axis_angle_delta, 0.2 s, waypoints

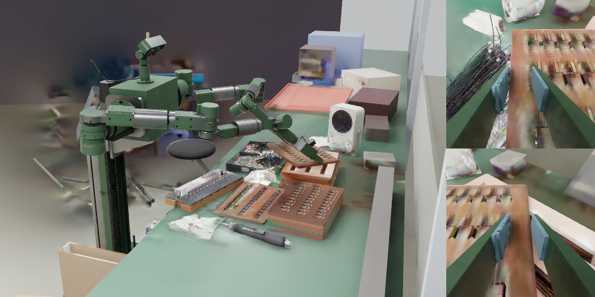R 674 229 97, 59 50 -64, 65 -76 0, 29. L 491 432 95, 54 47 -70, 65 -76 -1, 29. Camera 954 -1671 832, -33 88 -34, 94 35 0

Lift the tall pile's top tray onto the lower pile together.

right position: -0.2 0.0 1.5; rotation: -0.64 -0.56 0.52 0.6; gripper: 0.0
left position: -0.1 0.0 1.5; rotation: -0.21 -0.07 -0.98 0.7; gripper: 0.0
